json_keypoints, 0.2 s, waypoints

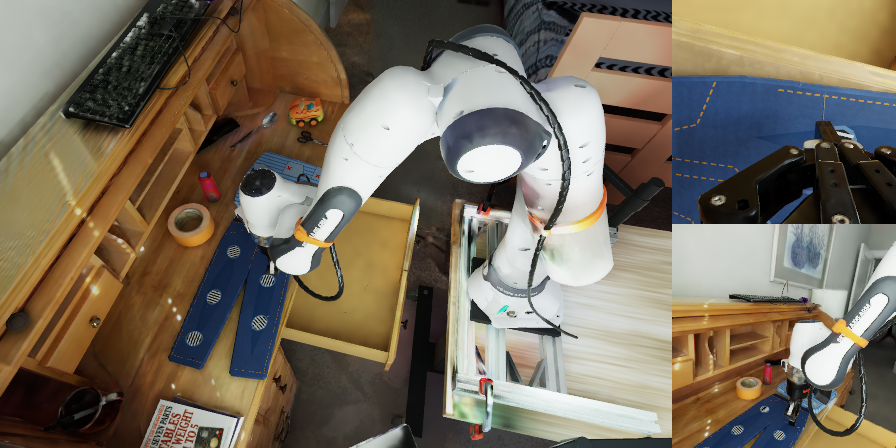R 553 49 197, 2 0 -100, -18 98 0, 0. Camera 315 458 1109, 11 -52 -85, -98 -20 0
{"arm": {"points": [550.9, 48.5, 317.4, 554.8, 38.7, 197.5, 551.0, 58.8, 197.5]}}

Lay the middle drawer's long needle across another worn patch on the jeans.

{"arm": {"points": [573.7, 65.6, 311.7, 573.5, 56.4, 191.7, 572.3, 76.4, 191.8]}}
